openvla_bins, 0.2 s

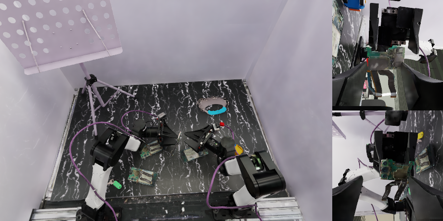R 104 127 913, -76 -48 43, 8 58 81, 78. L 48 138 938, 100 1 -7, -5 -64 -77, 60. Camera 974, -3 -56 -83

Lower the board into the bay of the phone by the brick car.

128 129 129 127 128 128 212 128 128 128 129 128 128 152
